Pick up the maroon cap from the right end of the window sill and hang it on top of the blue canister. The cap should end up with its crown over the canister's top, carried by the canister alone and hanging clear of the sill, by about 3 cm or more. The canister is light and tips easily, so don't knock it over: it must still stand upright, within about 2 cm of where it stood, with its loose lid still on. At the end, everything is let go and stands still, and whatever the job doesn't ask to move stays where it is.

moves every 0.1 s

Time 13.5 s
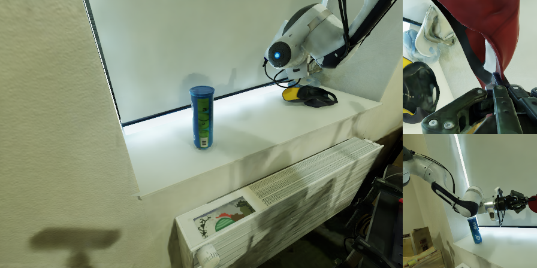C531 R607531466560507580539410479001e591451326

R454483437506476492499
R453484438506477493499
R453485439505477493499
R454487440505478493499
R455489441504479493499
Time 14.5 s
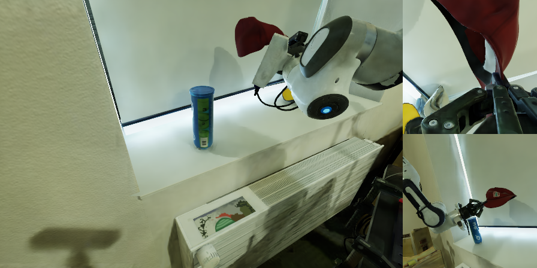C531 R564521424505481598526405480002e607437307

R450497446503485492498
R451498447503487492498
R450500448503488492498
R449501449503490492498
R449503450502491493498
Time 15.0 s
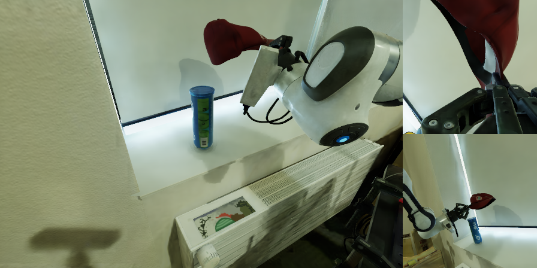C531 R542520404484476596521404480002e607436302

R450505453502493494498
R451508455502496494498
R455509461502499495498
R458510467502501496498
R465511475501502497498
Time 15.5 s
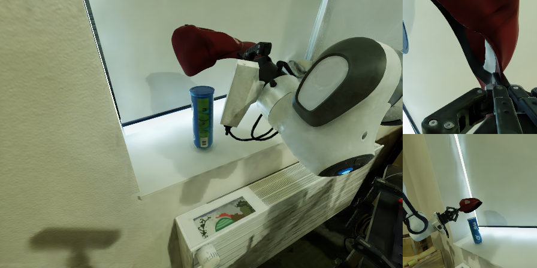C531 R522521386473475593519404480002e602438296

R470511481501504498498
R483509491500504498498
R492508498500505499498
R500507503500505499498
R504506505499505499498
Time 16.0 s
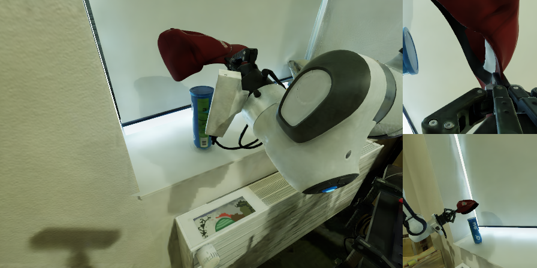C531 R515523381472474592518404479002e597441292

R505505505499505499498
R505505505499505499498
R503504504499504499498
R501503502
R500503501
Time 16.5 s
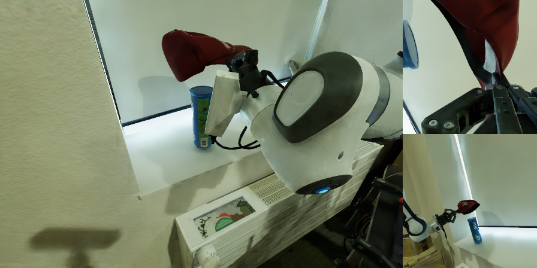C531 R517523382476475594517404478002e596442292

R499502500
hold
hold
hold
hold
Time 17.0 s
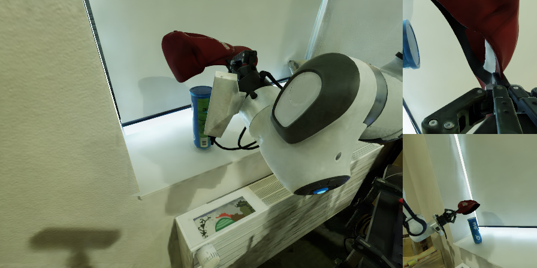C531 R516524382476475594517404479002e595442292

hold
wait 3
R503514500
R505529500
R505542499500500499498
R504551499
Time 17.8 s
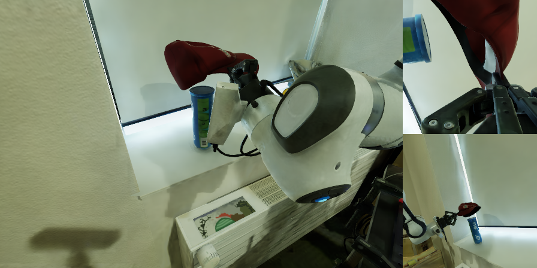C531 R518530381476477594514403480002e592444290

R501540500
R499538502
R498534504
R499531505
R500529506
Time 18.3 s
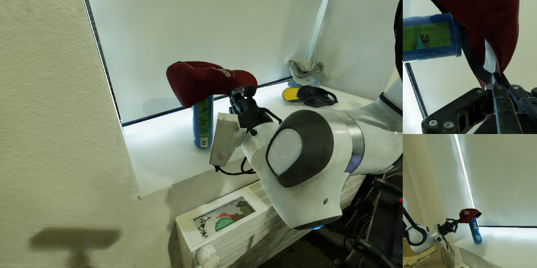C531 R518542380475476594513403479002e582452286

R500526506
R500523505
R501519505
R501514505
R502513505
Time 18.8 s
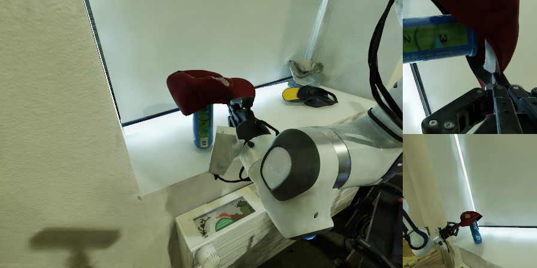C531 R517548380475476594513403479002e577457285

R502513505499500503498
R503514504499500503498
R503515504
R503513504
R503510505
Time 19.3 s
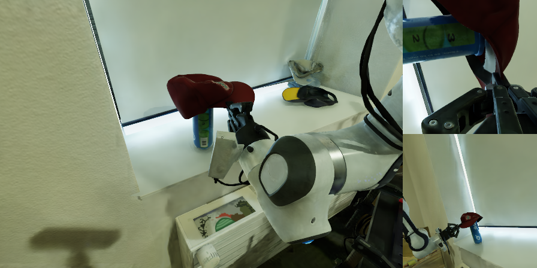C531 R517551380474476594513403479002e575459285

R503507505
R503506505
R503505505
R503505504
R503504504
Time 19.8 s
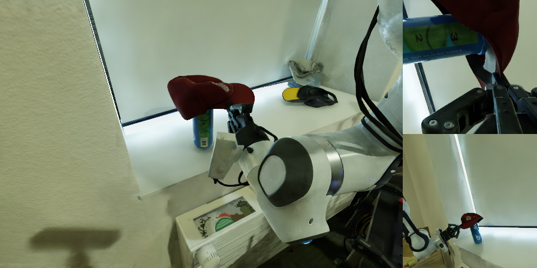C531 R518553381475477594514403480002e575460285

R502502502
hold
hold
R499498499
R500498499
R500498499
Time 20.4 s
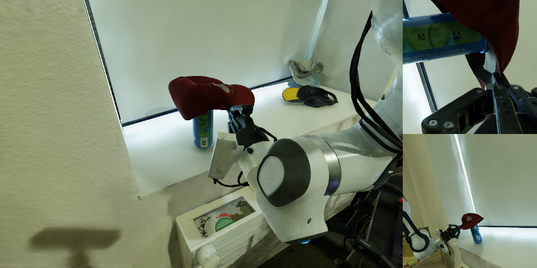C531 R518553382475477594516403480002e574461286

R500498499
hold
hold
hold
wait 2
R500500500500500500540
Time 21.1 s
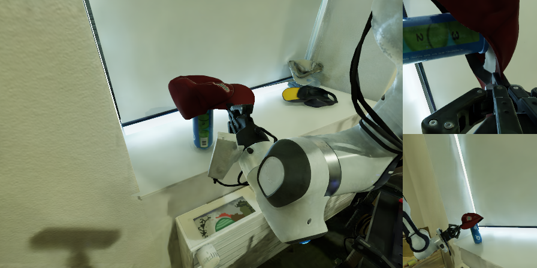C531 R518553381475476594516403479003e574461286

R500500500500500500540
R500500499500500500540
R500501499500500500540
R500501498500500500540
R501501497500500500540
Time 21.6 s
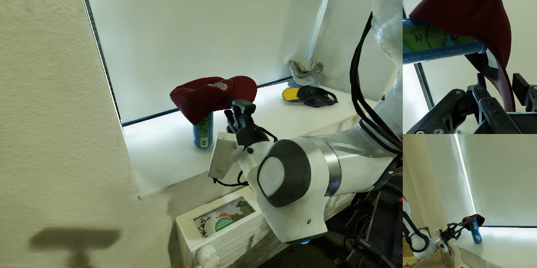C531 R518553381475476594516404479042e574461285

R503501489500500500540
R506501481500500500540
R510501468500500499533
R513500458500500499524
R513499461499500499516
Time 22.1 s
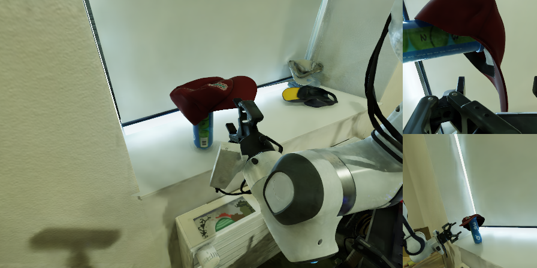C531 R519554373475475594516404478084e575461283

R514497460499500499507
R514495464
R514494467
R513493471
R511493480
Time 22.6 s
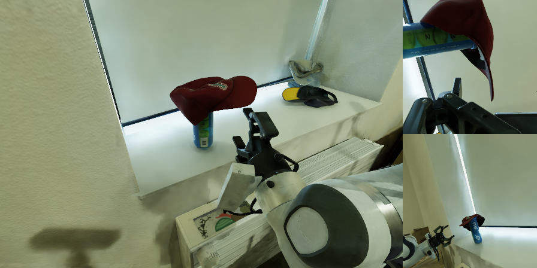C531 R522555361474475593516404478088e577460278

R510494484
R509494486
R509494487
R508494487
R508494487
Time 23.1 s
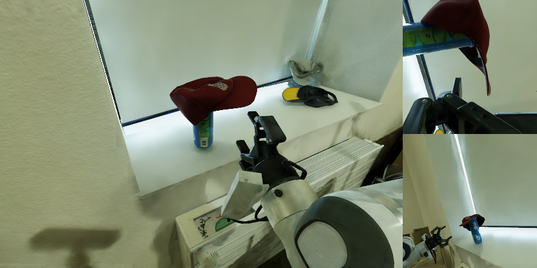C531 R523555356475475593517404479088e578459276

R507494488
R507494488
R507494490
R506494493
R505494495
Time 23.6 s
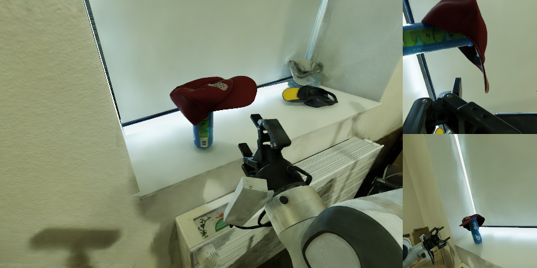C531 R524555353474475593517404479088e579459275

R505494497
R505494497
R504494497
R503496498
R501497499
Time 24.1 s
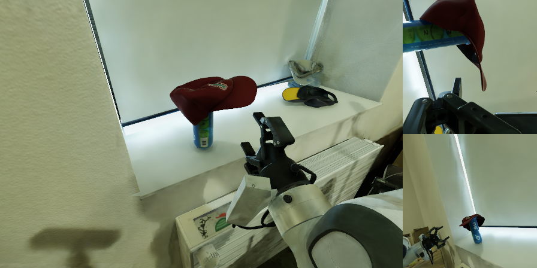C531 R525553352475476594515403479088e580457275

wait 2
R499502501
R499503501
R499503501
R499503501
R499503501
R499503501
R499503501
R499503501
R499502501
R499502501
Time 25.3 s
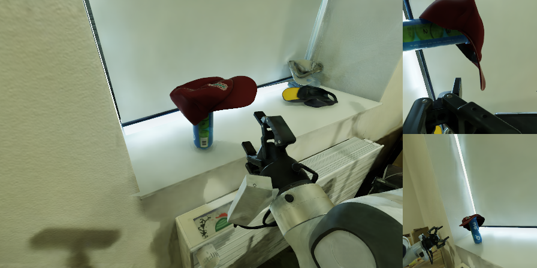C531 R526553352475476594515403479088e581457275

R498501501
R498501501
R498500501
hold
hold
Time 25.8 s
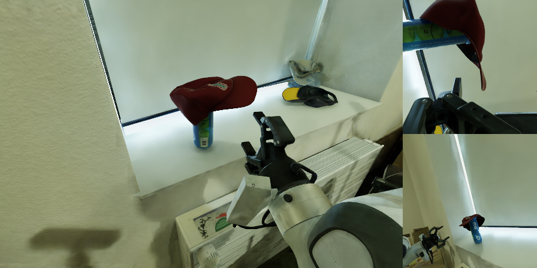C531 R525553352475476594515403479088e580457275

hold
hold
hold
hold
hold
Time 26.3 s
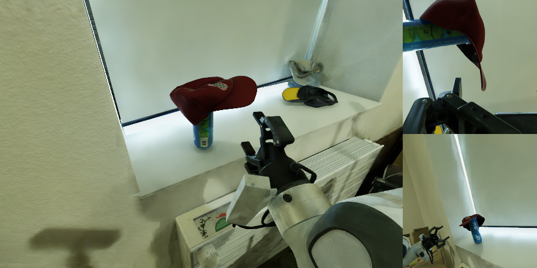C531 R525553352475476594515403479088e580457275

hold
hold
hold
hold
hold
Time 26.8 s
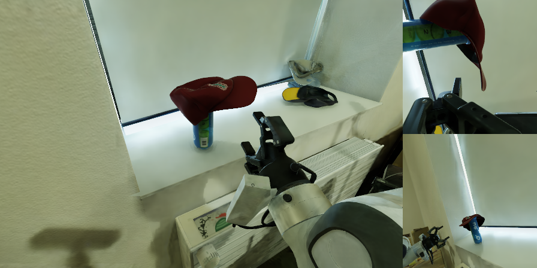C531 R525553352475476594515403479088e580457275

done
